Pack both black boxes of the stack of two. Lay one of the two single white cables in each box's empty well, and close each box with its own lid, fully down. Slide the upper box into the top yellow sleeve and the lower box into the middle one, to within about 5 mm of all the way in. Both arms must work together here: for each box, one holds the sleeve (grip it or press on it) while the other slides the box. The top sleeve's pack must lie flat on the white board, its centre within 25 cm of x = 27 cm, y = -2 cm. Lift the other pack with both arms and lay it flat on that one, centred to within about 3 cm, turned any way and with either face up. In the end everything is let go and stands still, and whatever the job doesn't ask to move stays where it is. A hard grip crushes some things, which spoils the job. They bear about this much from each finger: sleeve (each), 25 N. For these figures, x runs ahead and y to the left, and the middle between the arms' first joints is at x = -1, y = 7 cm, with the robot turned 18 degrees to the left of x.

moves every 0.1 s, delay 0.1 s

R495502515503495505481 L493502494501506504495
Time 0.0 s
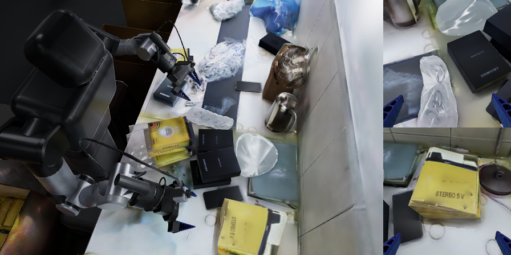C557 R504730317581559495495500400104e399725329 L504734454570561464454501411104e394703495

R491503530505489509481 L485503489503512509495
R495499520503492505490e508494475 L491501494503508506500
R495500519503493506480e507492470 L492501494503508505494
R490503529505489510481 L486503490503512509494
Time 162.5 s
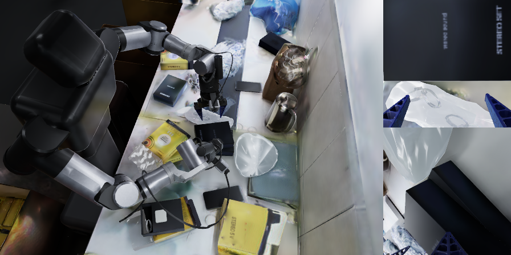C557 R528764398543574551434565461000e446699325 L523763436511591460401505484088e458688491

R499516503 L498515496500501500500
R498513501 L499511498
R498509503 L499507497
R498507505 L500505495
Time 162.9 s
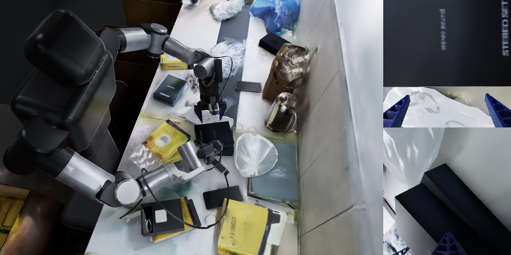C557 R528768399543575551434564461000e445700327 L523768435511591460401505485088e458690490

R499506505 L500504495
R499506503 L500503495
R499505503e503496499 L501502496
R499502504e504495499 L501501495e503496500
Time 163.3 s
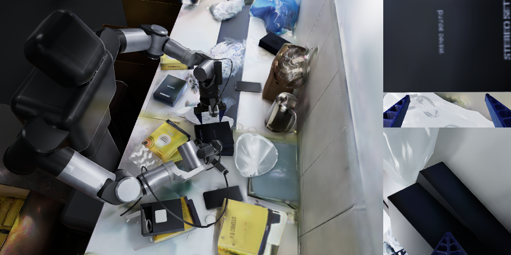C557 R527771402542574552434564462000e446700329 L522769434510591460401505485088e459691489

R500501503 L502499495e504495500
R500500504 L501499496
R500500503 L501499496
R499499503 L501499497
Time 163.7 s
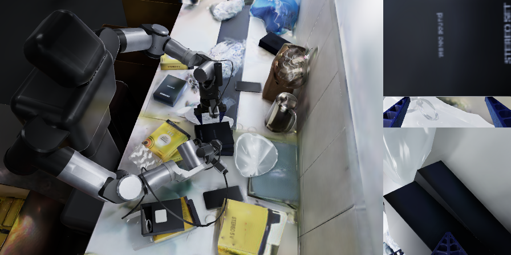C557 R528771402543575551434564461000e446700329 L523770433510591461401505485088e460690489

R499499503 L500499497
R499499503 L500499497
R499499503 L501499497
R499499503 L501499497
R499499502 L500499497
R499499502 L500499497
R499499502 L500499497
R499499502 L500499498
R499499502 L500499498
R499499502 L500499498
R499499502 L500499498
R499500502 L500499498
R499500502 L500499498
R499499502 L500499497
R499499503 L500499497498500499500
R499492502 L500492496
R498485501 L499484496
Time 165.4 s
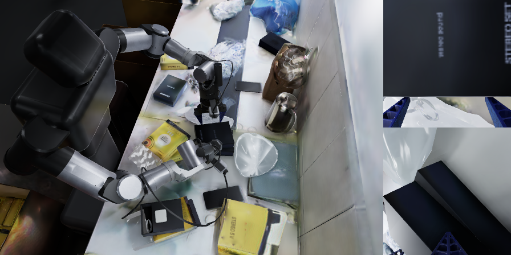C557 R528770402543575551433564461000e446699327 L523769433511591460401505485088e459689490

R496476495 L496474489498500500500
R492471489501499499500 L493469483497501500500
R490470486 L492468480497501499500
R489471485 L490469479
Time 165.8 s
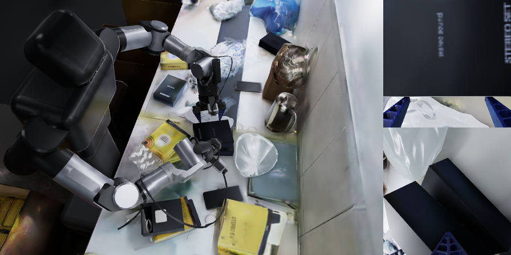C557 R525760397543575551434564461000e445697319 L520759428511590458401504484088e460686492

R487474482502499499500 L489473476
R486478479 L488476473499502498500
R483486477 L485483471498502498500
R482491476502499500500 L484489469
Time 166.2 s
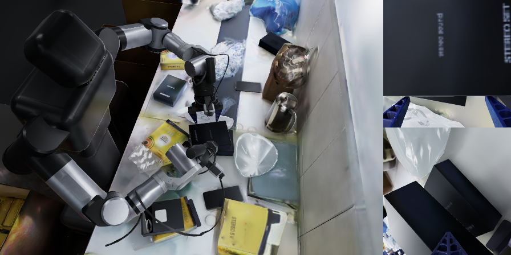C557 R520752387543574552435565461000e440695307 L515750419512590457401506485088e461685491

R481496474 L482495468
R481498473502500499500 L483497467499501498500
R481499473 L482497467
R480500473 L482497467
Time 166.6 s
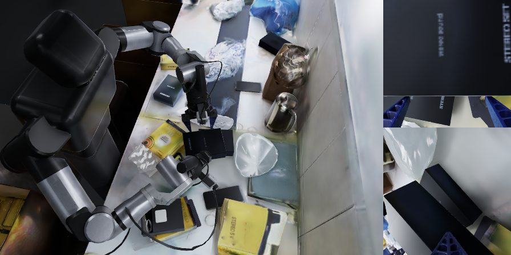C557 R513751375544573553435566463000e431695296 L508749406513589457401507485088e463687488

R481500473502500500500 L483497467498501499500
R482500473e473501483 L483498467
R481500473502500500500e472501484 L483498467498501498500
R481500472 L483497467
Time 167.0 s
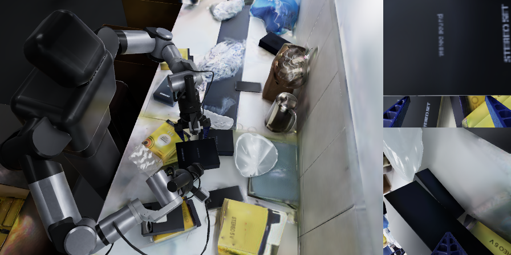C557 R507751364544572554436567463000e423694289 L502749396513589456401507485088e465691482

R481500472502500499500 L482497467
R481500473 L483497467e504515475
R481501473 L483497467499501498500e503515474
R481500472502499500500 L483497466
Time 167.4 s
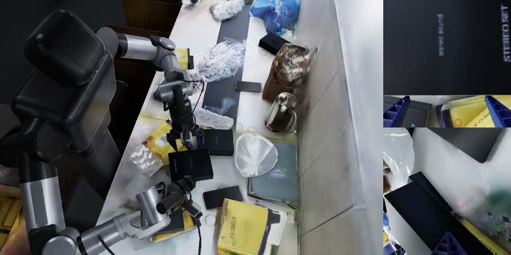C557 R499751350545570555437569464000e411691282 L494749382515589456402509485088e467696472

R481500472 L483497466
R481501472 L483497466498501499500
R481501473501501500500e475498495 L483497467497501499500
R481501472502500500500e475499497 L482497467498501499500
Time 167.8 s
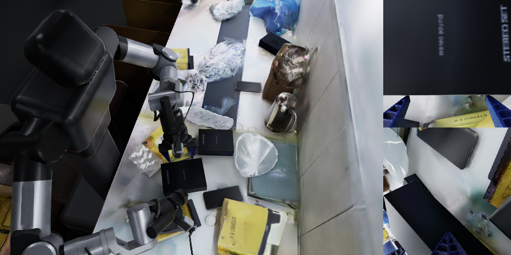C557 R492752338546569556437570465000e402687278 L487749369516588455402510485088e468700460

R480500473 L482498467
R481500472 L483498466498501498500
R481501472502500500500 L483498466
R480501472 L482498467
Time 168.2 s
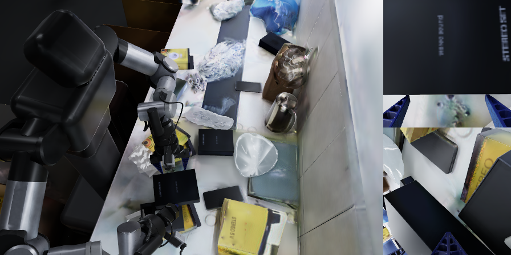C557 R485752326546568558438571466000e393686276 L480749357517587454402511485088e468702449

R480501472 L482497466
R480500473502500501500 L483497467498501499500
R482500475 L484498469
R484500479 L486498474
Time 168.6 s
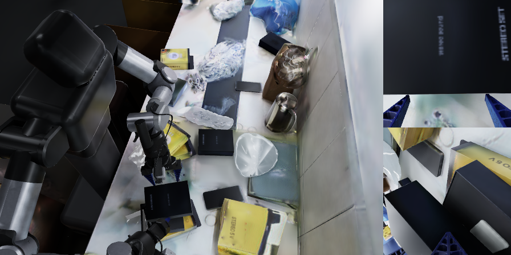C557 R478752314546567558438571467000e387684276 L473748345517587453402512485088e467702437

R487500484e491503503 L489498478
R492499493e494505503 L495498487e505490490
R493499495502500499500 L496499489499500499500e508489493
R493499494 L496498488
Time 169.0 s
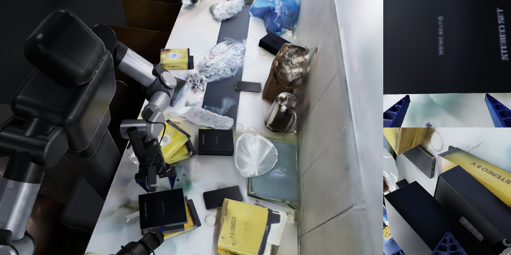C557 R475752308547567558438572468000e385685276 L470748339517587453402512485089e467701431

R492501494 L495499488
R494499495 L497498489
R494499497 L497498491e506490495
R494499498 L497498492e508488496
